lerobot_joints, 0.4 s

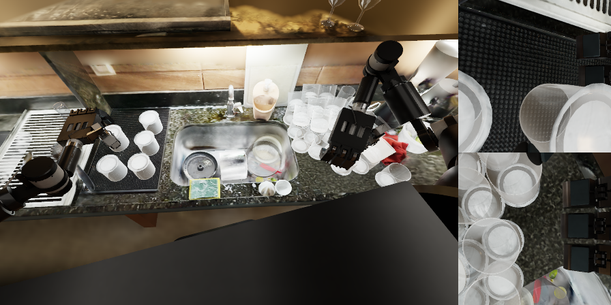R joints 140 -22 -118 -67 -52 -138 87, 316 -538 146, 24 -34 -91, 13 -92 38, 33, tips -112 -66 130, -102 -103 129, -78 -122 129, -56 -142 123. L joints -113 -31 -37 102 41 -52 81, 632 330 112, -6 -12 -99, 83 55 -11, 56, tips -107 54 139, -134 142 132, -94 144 134, -66 157 127. Torso joints 122. Base. Head -14 57. Camera 40 -17 769, 53 -13 -84, -24 -97 0
{"right_j1.pos": 140.4, "right_j2.pos": -21.9, "right_j3.pos": -118.2, "right_j4.pos": -67.2, "right_j5.pos": -51.7, "right_j6.pos": -137.5, "right_j7.pos": 86.8, "right_grip.pos": 29, "right_thumb_x.pos": -112.2, "right_thumb_y.pos": -66.0, "right_thumb_z.pos": 130.0, "right_index_x.pos": -102.1, "right_index_y.pos": -103.4, "right_index_z.pos": 129.2, "right_middle_x.pos": -78.4, "right_middle_y.pos": -122.2, "right_middle_z.pos": 129.2, "right_ring_x.pos": -56.0, "right_ring_y.pos": -141.6, "right_ring_z.pos": 123.0, "left_j1.pos": -113.1, "left_j2.pos": -30.7, "left_j3.pos": -37.4, "left_j4.pos": 101.8, "left_j5.pos": 40.8, "left_j6.pos": -52.0, "left_j7.pos": 80.7, "left_grip.pos": 49, "left_thumb_x.pos": -106.6, "left_thumb_y.pos": 54.2, "left_thumb_z.pos": 138.8, "left_index_x.pos": -133.5, "left_index_y.pos": 142.3, "left_index_z.pos": 131.8, "left_middle_x.pos": -93.9, "left_middle_y.pos": 144.2, "left_middle_z.pos": 134.2, "left_ring_x.pos": -65.6, "left_ring_y.pos": 156.8, "left_ring_z.pos": 126.7, "t1.pos": 121.7, "forward.pos": 0.0, "left.pos": 0.0, "turn_left.pos": 0.0, "pan.pos": -14.2, "tilt.pos": 57.3}

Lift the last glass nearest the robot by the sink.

{"right_j1.pos": 144.8, "right_j2.pos": -20.9, "right_j3.pos": -127.4, "right_j4.pos": -67.4, "right_j5.pos": -50.5, "right_j6.pos": -138.2, "right_j7.pos": 81.4, "right_grip.pos": 28, "right_thumb_x.pos": -112.5, "right_thumb_y.pos": -66.2, "right_thumb_z.pos": 129.8, "right_index_x.pos": -102.3, "right_index_y.pos": -103.5, "right_index_z.pos": 129.2, "right_middle_x.pos": -78.6, "right_middle_y.pos": -122.4, "right_middle_z.pos": 129.3, "right_ring_x.pos": -55.8, "right_ring_y.pos": -141.3, "right_ring_z.pos": 122.9, "left_j1.pos": -111.6, "left_j2.pos": -32.2, "left_j3.pos": -37.8, "left_j4.pos": 99.0, "left_j5.pos": 44.2, "left_j6.pos": -50.9, "left_j7.pos": 78.1, "left_grip.pos": 48, "left_thumb_x.pos": -107.0, "left_thumb_y.pos": 53.8, "left_thumb_z.pos": 138.9, "left_index_x.pos": -133.4, "left_index_y.pos": 142.2, "left_index_z.pos": 132.0, "left_middle_x.pos": -93.8, "left_middle_y.pos": 144.1, "left_middle_z.pos": 134.4, "left_ring_x.pos": -65.8, "left_ring_y.pos": 157.0, "left_ring_z.pos": 126.7, "t1.pos": 121.7, "forward.pos": 0.0, "left.pos": 0.0, "turn_left.pos": 0.0, "pan.pos": -14.2, "tilt.pos": 57.2}
